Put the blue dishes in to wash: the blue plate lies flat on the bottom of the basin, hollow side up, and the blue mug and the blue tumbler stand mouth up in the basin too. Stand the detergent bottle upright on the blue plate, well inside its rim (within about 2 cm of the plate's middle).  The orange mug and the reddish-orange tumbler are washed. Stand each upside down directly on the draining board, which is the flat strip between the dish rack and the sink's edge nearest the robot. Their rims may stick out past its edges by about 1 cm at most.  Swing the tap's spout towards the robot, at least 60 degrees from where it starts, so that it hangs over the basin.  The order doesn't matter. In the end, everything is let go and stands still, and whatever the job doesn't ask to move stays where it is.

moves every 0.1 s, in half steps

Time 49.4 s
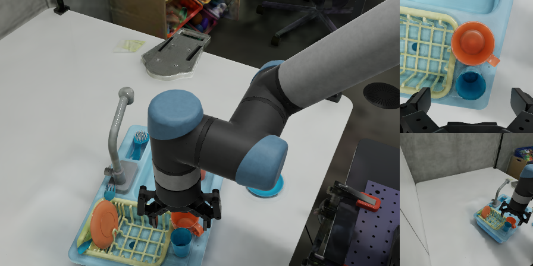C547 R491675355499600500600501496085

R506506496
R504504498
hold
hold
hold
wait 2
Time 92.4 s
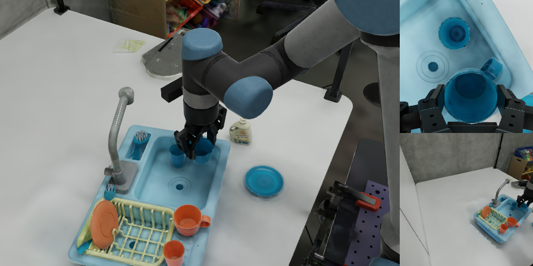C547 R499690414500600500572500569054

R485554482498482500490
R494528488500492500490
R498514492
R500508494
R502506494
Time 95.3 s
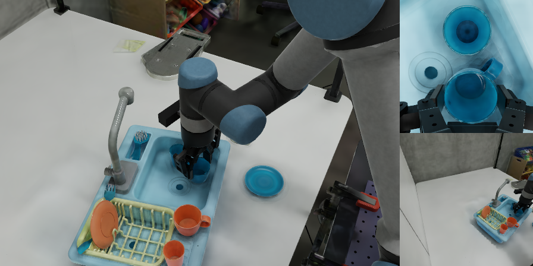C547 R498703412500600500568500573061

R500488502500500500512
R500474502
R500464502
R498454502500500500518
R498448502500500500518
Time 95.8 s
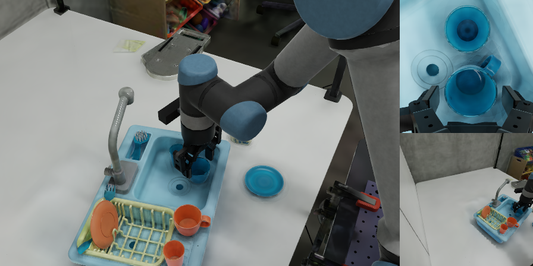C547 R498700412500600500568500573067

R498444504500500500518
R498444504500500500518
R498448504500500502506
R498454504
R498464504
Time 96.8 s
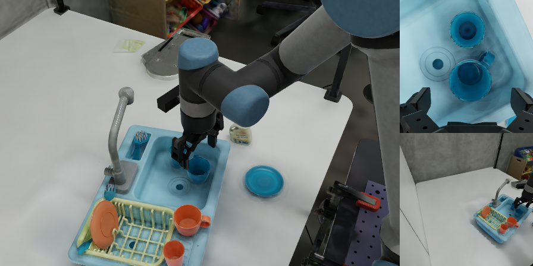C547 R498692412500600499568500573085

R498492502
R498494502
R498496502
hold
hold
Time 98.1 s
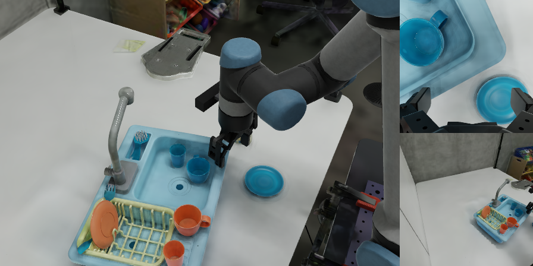C547 R521694415500600499567500574085

R719524454
R687518449
R635512456
R583508468
R545504479
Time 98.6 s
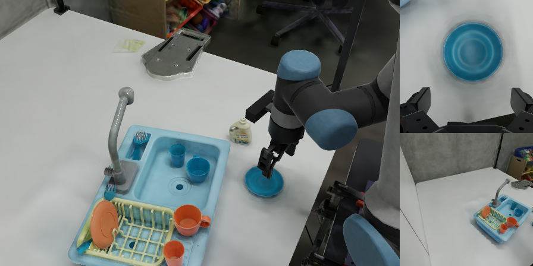C547 R546697409500600500567500574085

R522502487
R512502494
R506502496
R504500498
hold
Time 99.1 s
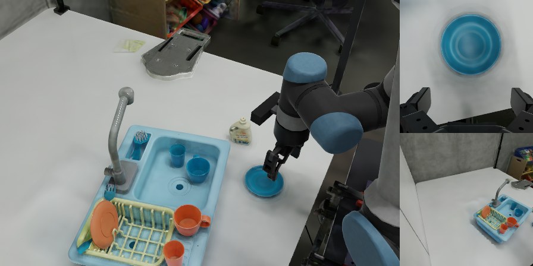C547 R548697408500600500567500574085

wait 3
R498512500
R498524500
R498536500
R500546500
R500550500
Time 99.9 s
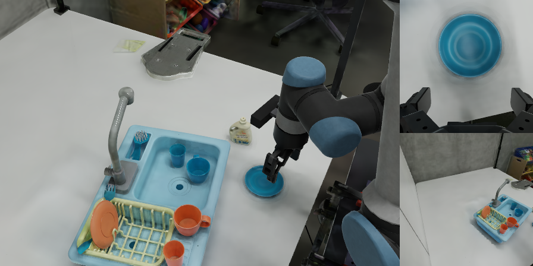C547 R548699408500600501567500574085

R500552500
R500548498
R502550498
R502550498
R502552498
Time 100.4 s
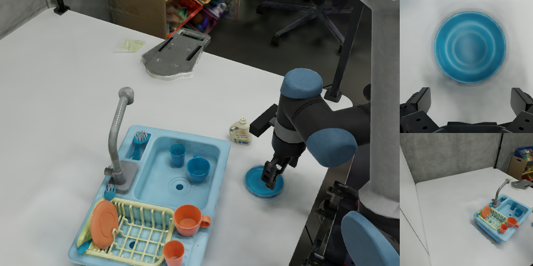C547 R548707408500600501567500574085

R502552500
R502552500
R502552500
R502550502
R500548500
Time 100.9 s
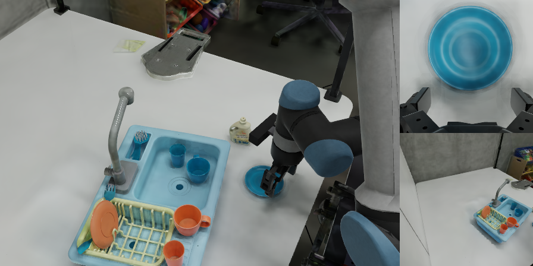C547 R548714408500600501567500574085

R500546500
R500536500
R500532500
R500528500
R498524502
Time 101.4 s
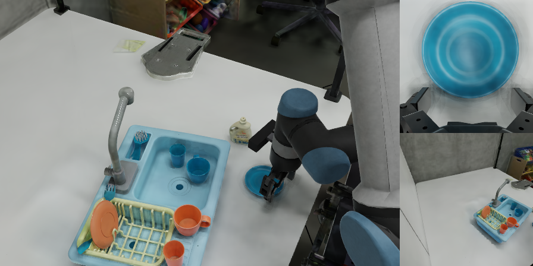C547 R548719408500600501567500574085

R498520502
R494514506
R492510506
R488508508
R488506508
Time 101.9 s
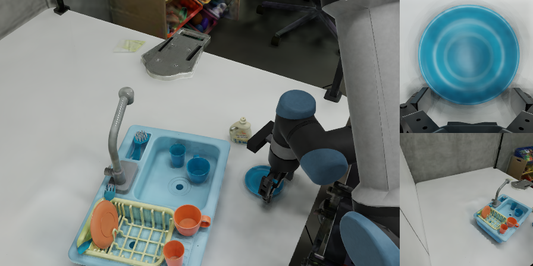C547 R548721410500600501567499574085

R488506506
R490506506
R492504504
R494504502
R494502500
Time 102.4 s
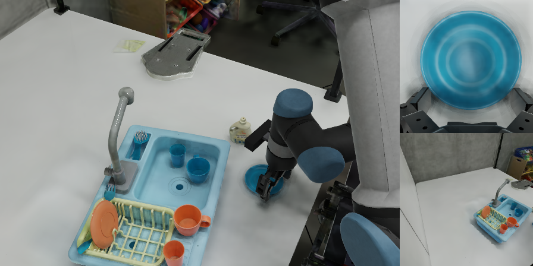C547 R547721411500600501567499574085

R496502498
R496500500498498500495
R496496500498498500495
R496494502498498500489
R496492502500500500489
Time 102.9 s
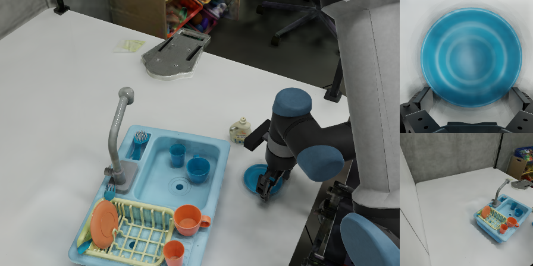C547 R546721411500600500567500575081

R496490502500500500493
R496488500500500500494
R496484500
R496480500
R496476500500500500493
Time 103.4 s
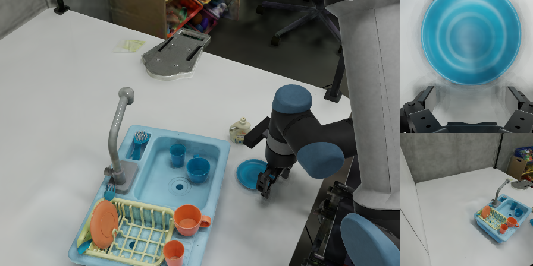C547 R546719411500600500567500575074

R498476498500500500493
R498480498500500500493
R498488498
R498492498
R498496498
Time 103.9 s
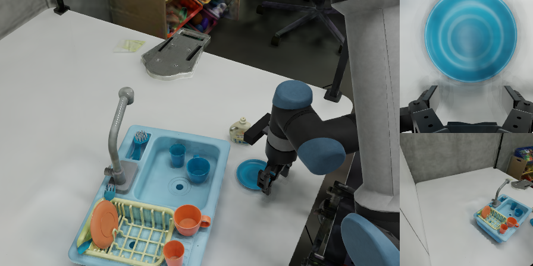C547 R546716411500600500567500574067

hold
hold
hold
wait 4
R494508506500500500518
R488516512500500500518
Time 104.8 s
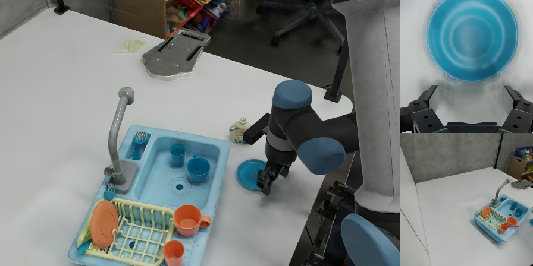C547 R546716411500600500567500575067

R485522518500500500518
R483526521500500500518
R484526516500500500506
R488528512
R492524508
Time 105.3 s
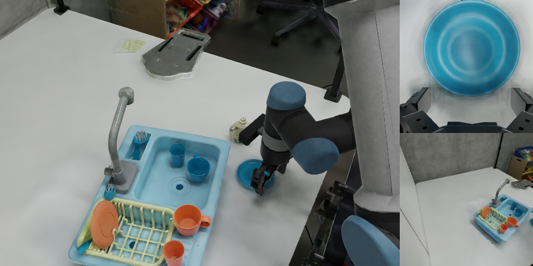C547 R543719413500600500567500575085

R494520506
R494516508
R492512510
R490508510
R488506512
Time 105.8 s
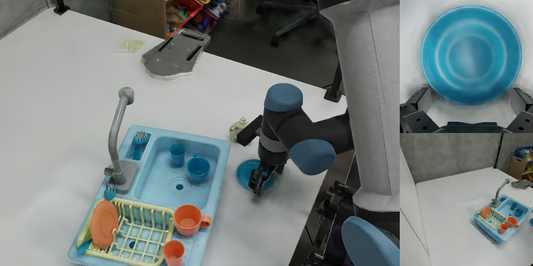C547 R542721415500600500567500575085

R490504510
R490504508
R492504506
R494502504
R496500504498500500495
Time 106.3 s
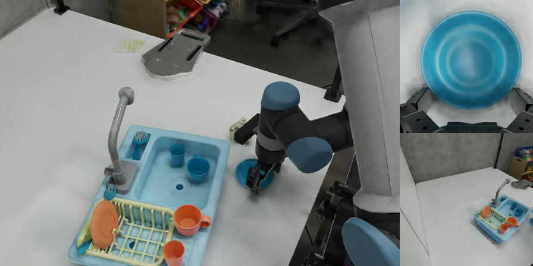C547 R541721416500600500567500575085

R496498502498500500495
R498496504500500500489
R496494504500500500489
R498490504500500500493
R498488504500500500494
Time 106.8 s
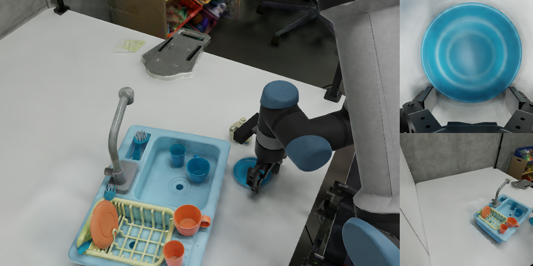C547 R541720416500600500567500575074

R498482504
R498478504
R498476502500500500493
R498474502500500500493
R500480502500500500493
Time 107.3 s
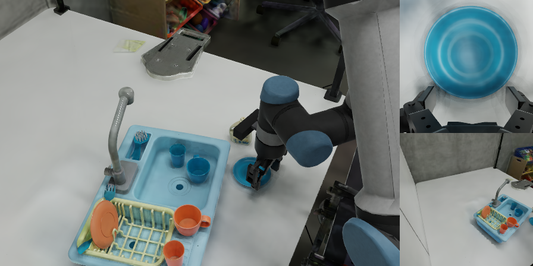C547 R540717416500600499567500575071

R500486502
R500492500
hold
hold
hold
